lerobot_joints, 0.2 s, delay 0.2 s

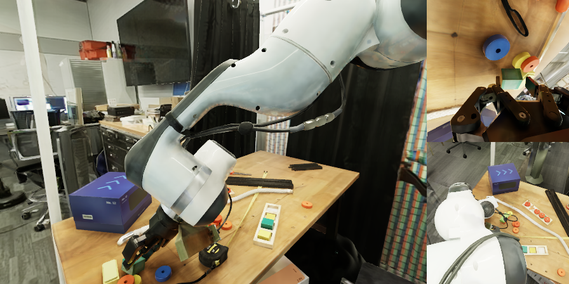R joints 15 20 21 -124 85 178 -64, 561 329 35, 41 44 -80, -29 89 35, 49. Camera 127 471 426, 71 -66 -24, -68 -73 -3
{"j1.pos": 15.5, "j2.pos": 19.6, "j3.pos": 20.8, "j4.pos": -123.8, "j5.pos": 85.3, "j6.pos": 177.7, "j7.pos": -63.8, "grip.pos": 60}

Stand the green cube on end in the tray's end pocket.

{"j1.pos": 15.6, "j2.pos": 20.7, "j3.pos": 20.7, "j4.pos": -123.0, "j5.pos": 85.1, "j6.pos": 178.1, "j7.pos": -63.8, "grip.pos": 60}
